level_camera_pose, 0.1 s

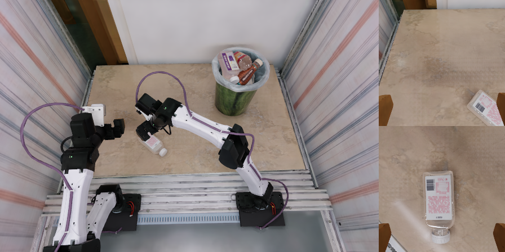R -160 801 441, -37 90 24, 68 8 73, 92. L -321 705 413, -5 57 82, 100 1 5, 92. Camera 969, 0 87 49, 100 0 0
R460700360463590524568508573092 L420676353495557582600501505092

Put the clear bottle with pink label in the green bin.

R459715355476595522566499575093 L420676353495556582600500505092
